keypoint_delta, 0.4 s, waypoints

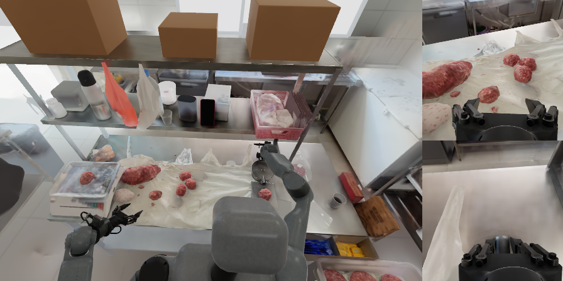R 387 1123 920, 7 84 54, 99 0 -11, 30. L -385 953 436, 36 56 74, 90 1 -44, 83. Camera 1145, 1 72 70, 100 -1 0

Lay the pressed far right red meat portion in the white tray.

R495421430448437572566438557 L500500500504500498496500502
